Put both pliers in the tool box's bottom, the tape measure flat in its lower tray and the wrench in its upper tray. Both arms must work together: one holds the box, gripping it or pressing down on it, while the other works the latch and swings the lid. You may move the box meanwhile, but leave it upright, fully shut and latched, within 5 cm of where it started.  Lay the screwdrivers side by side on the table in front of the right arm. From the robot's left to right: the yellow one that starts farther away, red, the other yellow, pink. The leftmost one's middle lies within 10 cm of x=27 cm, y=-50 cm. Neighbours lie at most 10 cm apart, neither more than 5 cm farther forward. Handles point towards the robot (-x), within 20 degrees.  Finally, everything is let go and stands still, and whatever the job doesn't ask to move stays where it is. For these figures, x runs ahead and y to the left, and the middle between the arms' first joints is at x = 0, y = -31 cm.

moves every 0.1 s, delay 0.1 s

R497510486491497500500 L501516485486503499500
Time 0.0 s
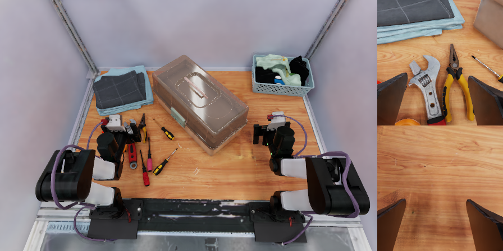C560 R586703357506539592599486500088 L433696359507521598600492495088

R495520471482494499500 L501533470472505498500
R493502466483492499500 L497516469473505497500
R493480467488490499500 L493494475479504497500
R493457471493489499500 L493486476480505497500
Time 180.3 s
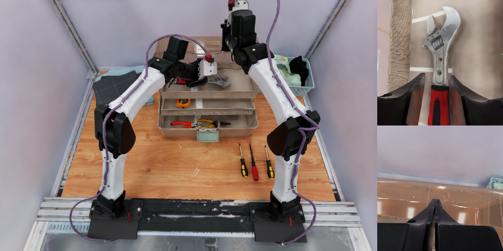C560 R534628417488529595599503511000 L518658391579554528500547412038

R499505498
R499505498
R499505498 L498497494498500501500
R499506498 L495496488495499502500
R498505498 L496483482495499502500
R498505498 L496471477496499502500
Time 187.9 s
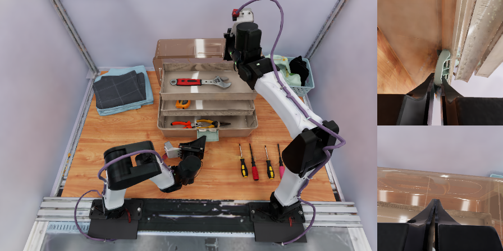C560 R535628402486522597599504513000 L514691342517514598503401513009

R504506455509503500500 L500505500
R505509458509503500500 L500505499
R505512460510504500500 L501505499
R506514462510504500500 L501505498
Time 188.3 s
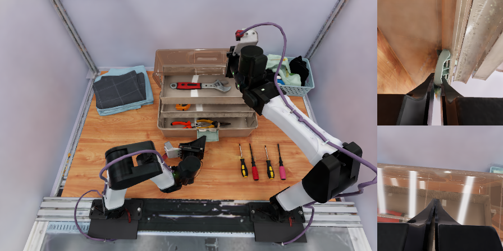C560 R535631386485515598599505514000 L514691342517513598503401513009

R506517464511505500500 L501505498
R507519466511505500500 L502505497
R507523469510505500500 L501505498
R507523470510505500500 L501505498
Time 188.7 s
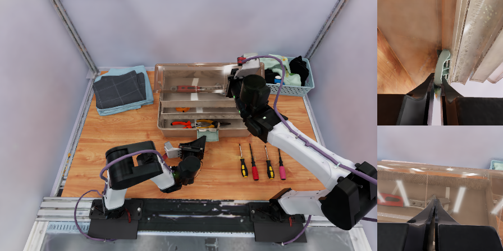C560 R536638371484508598599505516000 L514691342517513598503401512009

R507521477509505500500 L501505498
R506519481508504501500 L501505498
R506518486507504501500 L501505498
R505519487507504501500 L501505498
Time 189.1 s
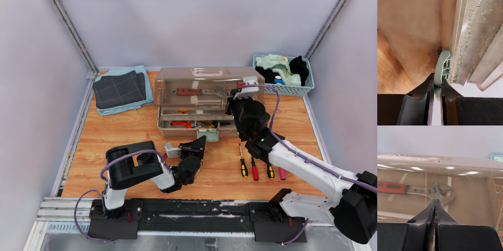C560 R536646363484502599599505516000 L514691342516513598503401512009

R505520487506504501500 L501505498
R505520488505504501500 L501504497
R506516490505504501500 L502504495
R507509492507505503500 L503505493499502502492
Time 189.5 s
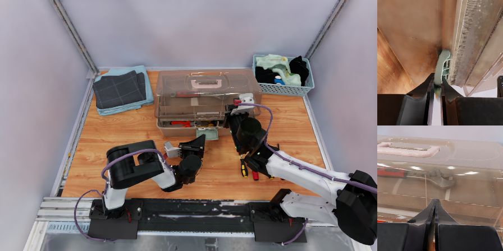C560 R534662355481507598598501519000 L513692344513513598502401512009

R508497497510507506500 L505504492499504501492
R508480501515508511500 L505504492499504501492
R500500500500500500500 L500500500500500500492
R500500500500500500500
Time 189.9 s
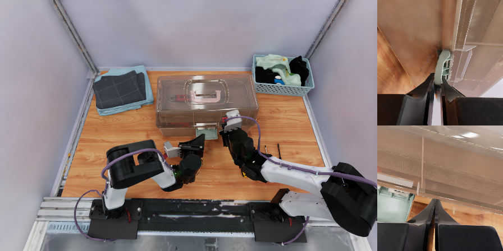C560 R537685349483528594597486522000 L513692344512513598502401512009

R497492502
R492475507506500506500
R488460513512501512500
R485453517515501515500
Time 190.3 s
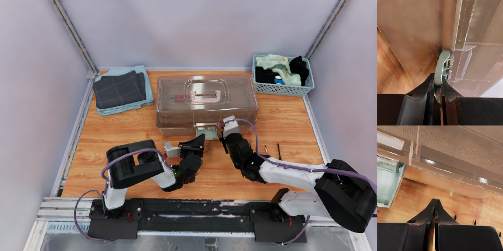C560 R541696345486544589593476527000 L513692344512513598503401512009

R484449519517501516500
R483448520517501517500
R483448520517501517500
R484450519517501516500
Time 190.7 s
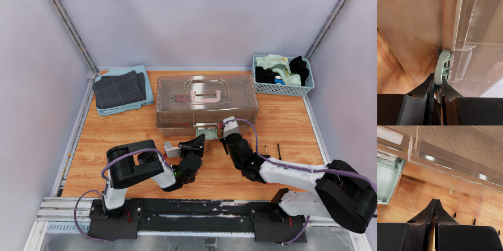C560 R540695345485543589594477526000 L513692344512513598503401512009

R484456518515501515500
R487467514512501512500
R492477510509501508500
R495485507507501506500
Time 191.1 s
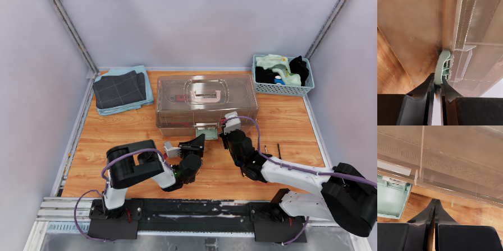C560 R537686348482533593596484525000 L513692344512513598503401512009

R497489505505501504500
R499493504503501503500
R500497502
hold
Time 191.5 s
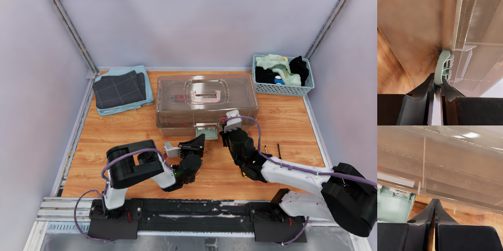C560 R536683350481528594596487524000 L513692344512513598503401512009

R501502500
R501503500
R501503500
R499498500502501500500
R497486501507502504500
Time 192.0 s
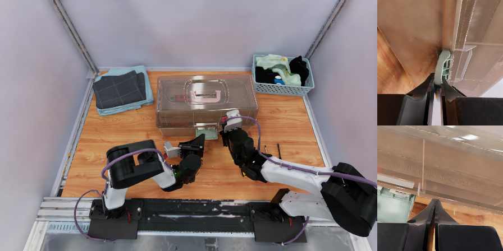C560 R536683350481528594596487523000 L513692344512513598503401512009

R496470502514504510500
R495459500519505514500
R497457497520506516500
R501466495517506513500
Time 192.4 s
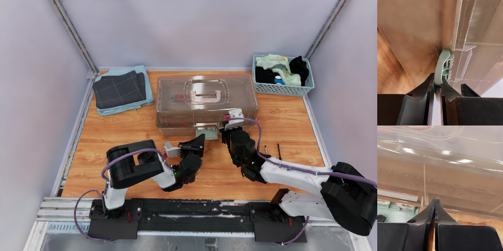C560 R534673351483512598598496517000 L513692344512513598503401512009

R504481495510504507500
R505492495506502502500
R504501495
R503506495500499497500
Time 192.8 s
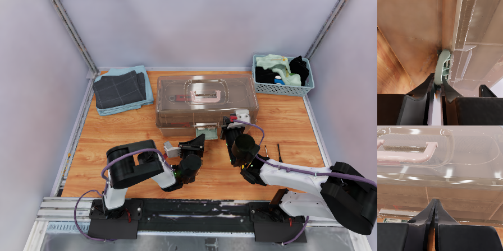C560 R534666352488500599599504512000 L513692344512513598503401512009

R502509494499499496500
R502510494498498496500
R501509495499498496500
R501505497499499497500
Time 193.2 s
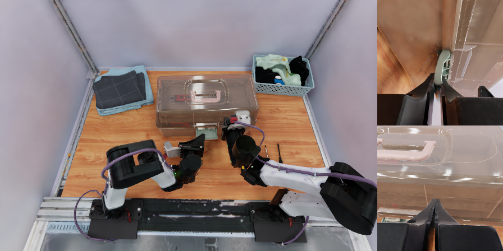C560 R535667351488501599599503512000 L513692344512513598503401512009

R499502498
R498501499
hold
hold
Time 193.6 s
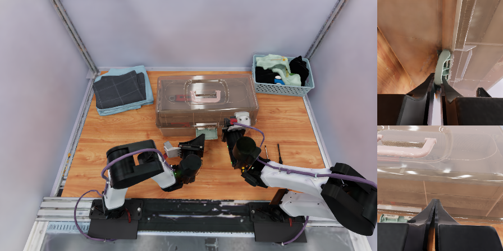C560 R535668350487501599599501513000 L513692344512513598503401512009

hold
hold
hold
L500500500
L499500501
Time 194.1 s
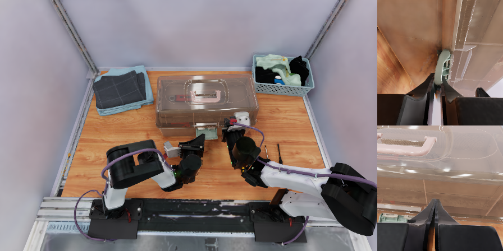C560 R535668350487502599599501513000 L513692344512513598503401512009

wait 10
R499499509
R498499518
R504497520501504501500 L505496500501504498492
R511493517502508503500 L510493499501507497492
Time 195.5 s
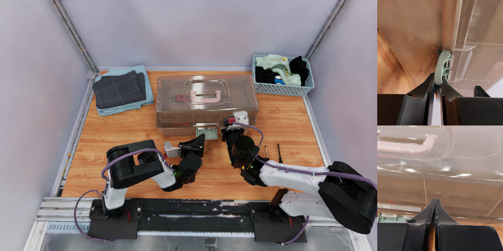C560 R535670353488504599599499512000 L513692344512513598502401512009

R509490507503514504500 L510490496502515496492
R509489504504520504500 L510486493503522495492
R484491501503519503500 L483493500502519498492
R461492499502514503500 L456498508500513501492
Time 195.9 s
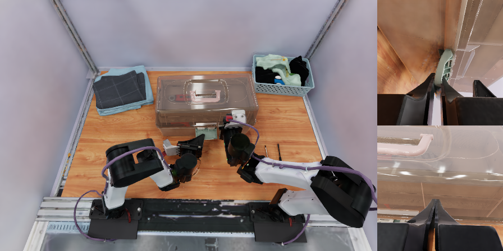C560 R534670353497503600600499503000 L512692344524513596502401512009

R466492500502509503500 L460497508501507502492
R483491501503506503500 L475495505501504501492
R505492503503507504500 L491497504
R510493503502507503500 L497497504
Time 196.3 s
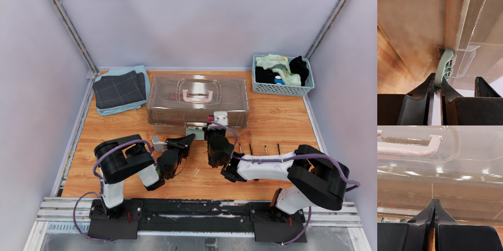C560 R522669352499502600600499501000 L503692345531513594503401513008

R508495503501505502500 L497497504
R508496503501505501500 L497497504
R507496502501504501500 L497497504
R505496502501503501500 L497497503
